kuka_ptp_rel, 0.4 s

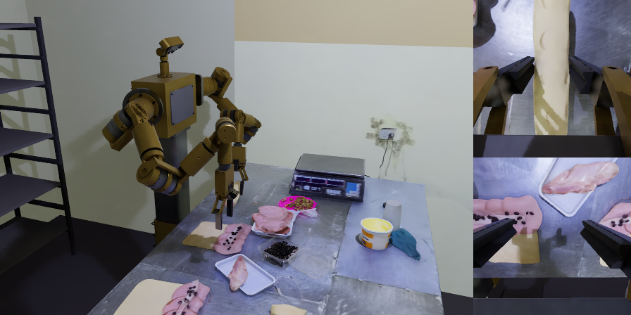R joints -48 40 86 -99 57 136 28, 428 -474 155, -1 0 -100, -2 -100 0, 91. L joints 33 94 -18 -93 -49 92 -20, 300 -10 59, 6 -33 -94, -99 -17 0, 49. Camera 932 -1743 914, -32 88 -34, 94 34 0

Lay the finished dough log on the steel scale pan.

R: GRIP(90.3)
L: PTP_REL {A1 -1.62, A2 -0.08, A3 -1.67, A4 -1.10, A5 -0.99, A6 2.91, A7 -2.58}
L: GRIP(46.1)
